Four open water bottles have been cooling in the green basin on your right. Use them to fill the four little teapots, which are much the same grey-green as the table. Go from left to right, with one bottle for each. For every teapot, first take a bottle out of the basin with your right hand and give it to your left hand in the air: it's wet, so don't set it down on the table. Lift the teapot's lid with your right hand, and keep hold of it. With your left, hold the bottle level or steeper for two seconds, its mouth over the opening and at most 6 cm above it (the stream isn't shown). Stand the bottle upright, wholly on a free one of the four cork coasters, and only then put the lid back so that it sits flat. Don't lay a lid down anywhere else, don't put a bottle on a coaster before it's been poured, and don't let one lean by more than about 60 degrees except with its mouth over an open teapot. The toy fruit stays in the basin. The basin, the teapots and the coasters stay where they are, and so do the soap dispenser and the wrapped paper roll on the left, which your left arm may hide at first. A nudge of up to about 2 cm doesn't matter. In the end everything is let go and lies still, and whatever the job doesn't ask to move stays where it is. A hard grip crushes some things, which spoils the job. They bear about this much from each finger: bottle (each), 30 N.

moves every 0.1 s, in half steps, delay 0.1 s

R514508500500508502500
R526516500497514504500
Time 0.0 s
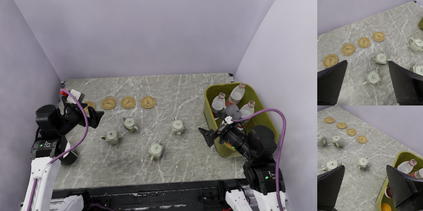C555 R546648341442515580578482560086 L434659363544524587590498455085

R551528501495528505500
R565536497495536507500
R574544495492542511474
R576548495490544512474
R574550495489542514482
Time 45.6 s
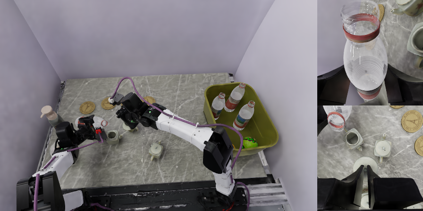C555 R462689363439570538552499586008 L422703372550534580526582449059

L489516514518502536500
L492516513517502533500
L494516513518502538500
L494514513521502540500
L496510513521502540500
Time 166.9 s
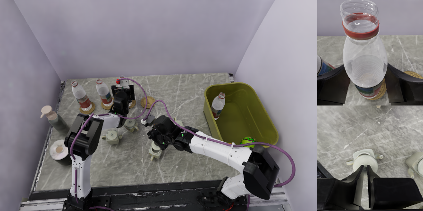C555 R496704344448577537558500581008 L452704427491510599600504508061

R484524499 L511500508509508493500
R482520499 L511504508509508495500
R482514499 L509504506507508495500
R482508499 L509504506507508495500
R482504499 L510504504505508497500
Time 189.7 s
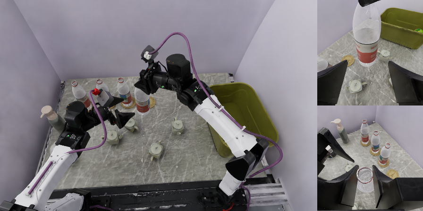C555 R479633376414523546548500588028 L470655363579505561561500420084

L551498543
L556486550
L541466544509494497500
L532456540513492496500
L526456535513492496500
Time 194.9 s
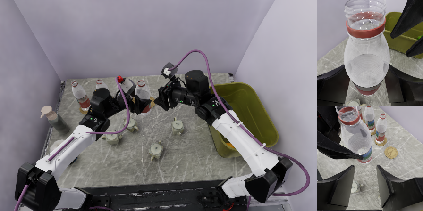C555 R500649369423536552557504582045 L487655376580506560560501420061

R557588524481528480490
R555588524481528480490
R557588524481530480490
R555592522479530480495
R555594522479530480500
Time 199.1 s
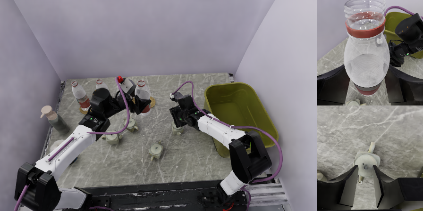C555 R525713378471578555588500547031 L487655376580506560560501420061

R500518498
R500510500
hold
hold
R500500500500500500494
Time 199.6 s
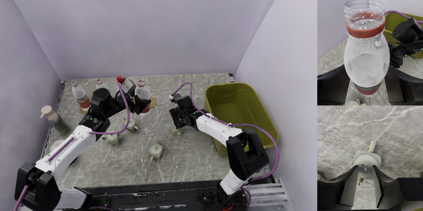C555 R525716378472580553588500547031 L487655376580506560560501420061

R500500500500500500494
R500500500500500500488
R500500500500500500488
R500500500500500500488
R500500500500500500491
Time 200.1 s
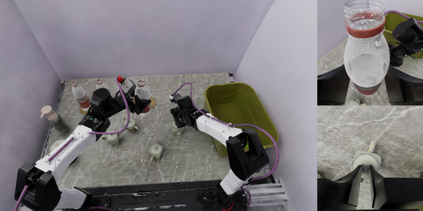C555 R525716378472580553588500547015 L487655376580506560560501420061

R500500500500500500492
R500500498498500500494
R500500498498500500495
R500500498498500500495
R500500498498500500495
R500484500504500503504
R497468504508498503500
R497450506513498506500
R495432507519498509500
R494402509528498515500
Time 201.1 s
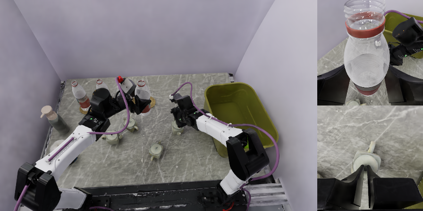C555 R525715378471579554588500547008 L487655376580506560560501420061

R494382511533498518500
R523392506524502512500
R552414503511506506500
R567440499500508500500
R572456494492506497500
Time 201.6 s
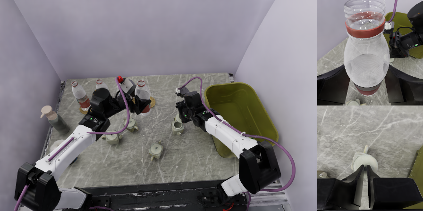C555 R530701380470571564591500543008 L487655376580506560560501420061

R561462490490502496500
R553464487492498497500
R545464487494496497500
R532464489496494497500
R515464493500492500500
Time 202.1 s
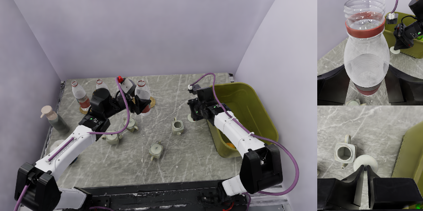C555 R544699379478578558594500535008 L487655376580506560560501420061

R509464495502492500500
R509466495504492501500
R511466498504494501500
R512466500504494501500
R510464502504494501500
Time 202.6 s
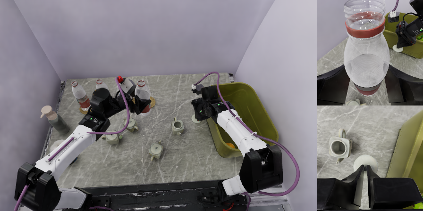C555 R548699377480581555594500534008 L487655376580506560560501420061

R510464502506494501500
R508468501506494501500
R502472500506494501500
R496470501506492501500
R493468503508492501500
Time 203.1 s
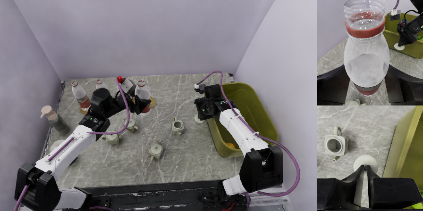C555 R551698377481582554594500533008 L487655376580506560560501420061

R491468505508492501500
R491470505508492503500
R493472505508494503500
R493480503506496503500
R498488500
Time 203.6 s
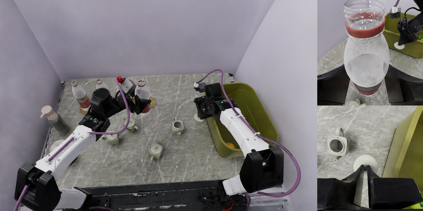C555 R550696377479581555593500536008 L487655376580506560560501420061

R498494500
hold
hold
hold
hold
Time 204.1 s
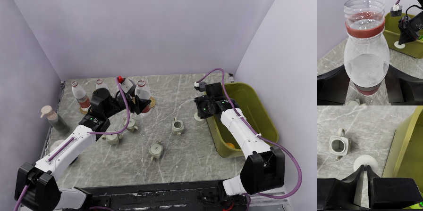C555 R550694377478580556593500536007 L487655376580506560560501420061

L509518506503498507500
L519534509508498514500
L530560515512494524500
L543582522517494533500
L538580527515492531500
L535582532519490534500
L531576534524488535500
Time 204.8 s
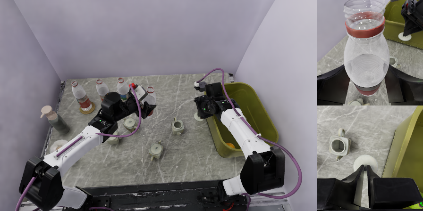C555 R550694377478580556593500536007 L493666377578514561560513421061

L531560532525490529500
L535568530525492531500
L535570534527490533500
L531560532525490529500
L535566530527490531500
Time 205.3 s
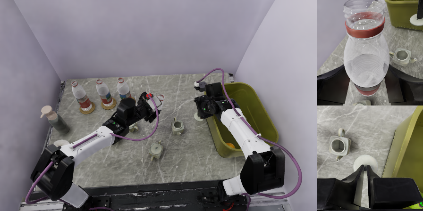C555 R550694377478580556593500536007 L500680380572523565557534425061

L535566532527490533500
L531556532525492529500
L535560532527492531500
L539554535529490529500
L539536535530492524500
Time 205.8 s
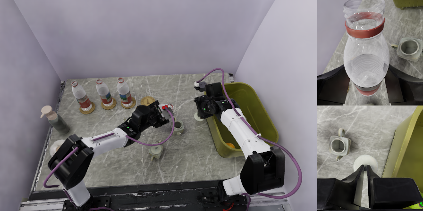C555 R550694377478580556593500536007 L505696382565531570549552431061

L533526534532492528500
L520510536535494532500
L505488539538494537500
L496480536538496541500
L489478531535496543500
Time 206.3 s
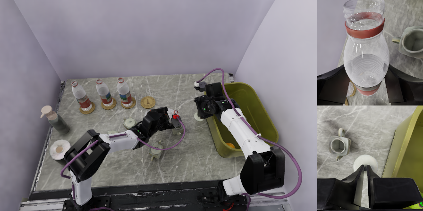C555 R550694377478580556593500536007 L508705385556535575536571440061

L487478528533498546500
L490494525530498548500
L493506519526498547500
L495516515521498540500
L498520514518498536500
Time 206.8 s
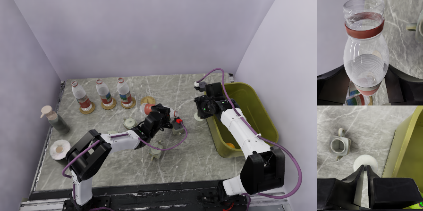C555 R550694377478580556593500536007 L505703389547535581515587454061

L500516514519498534500
L502510513517498529500
L504506511519500530500
L506500511521500530500
L506494511523498530500
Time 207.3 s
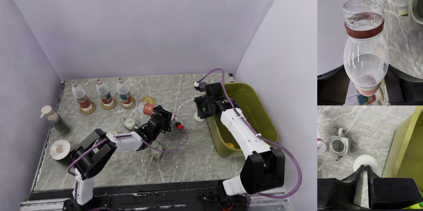C555 R550694377478580556593500536007 L503707389540538583496592460061

L506494511523498530500
L506492511523498530500
L508488512523498530500
L508484512522498528500
L510482512520498526500
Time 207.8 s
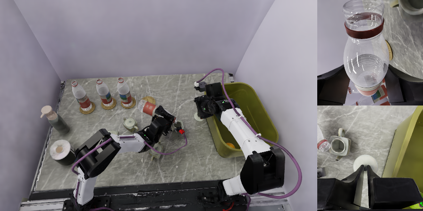C555 R550694377478580556593500536007 L503708389534537587478592469061

L510482512515498517500
L510484512513498508500
L510488510510498502500
L511492508508498499500
L511494508506498499500
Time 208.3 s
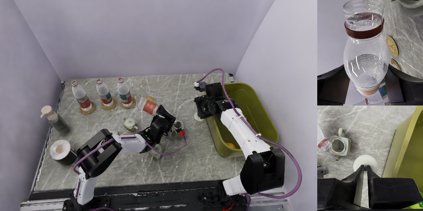C555 R550694377478580556593500536007 L503707390531535588468591474061

L511496508506498499500
L509496506
L508494503
L504492503
L502494502
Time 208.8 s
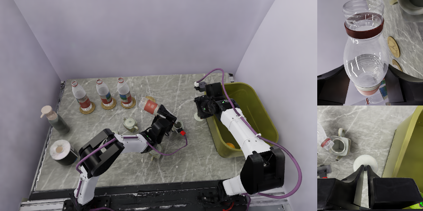C555 R550694377478580556593500536007 L504707390530533589468592476061

hold
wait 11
L498504500495500493500
L498506500491500484500
L498506500486500473500
L502508498481502466500
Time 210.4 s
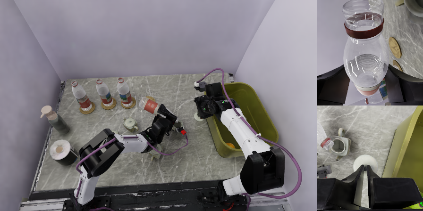C555 R550694377478580556593500536007 L505706391531532590472593476061

L503502496477502457500
L501498496476502453500
L501482494473502447500
L506466491473502443500
L511450486474502439500
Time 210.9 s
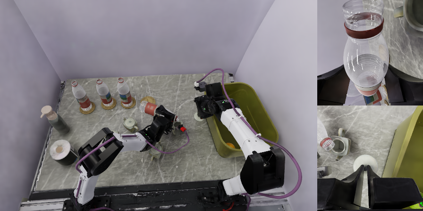C555 R550694377478580556593500536007 L505710391537536586492593464061

L515440484474502437500
L519452483472502436500
L521466481472504436500
L523474482472502436500
L525472482472502436500
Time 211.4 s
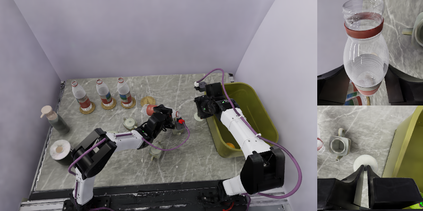C555 R550694377478580556593500536007 L508706389548535581521585451061

L513458498479496435500
L499446516485488434500
L477434539493478436500
L464426555496470438500
L460422564500466439500
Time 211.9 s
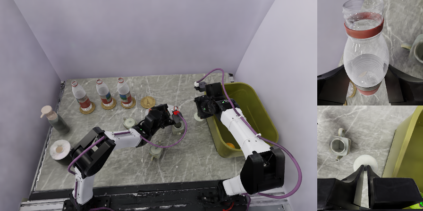C555 R550694377478580556593500536007 L508705391552529580548567444061

L460418568502464440500
L459418574504462440500
L457430574504460444500
L453444575501460445500
L451452573499460447500
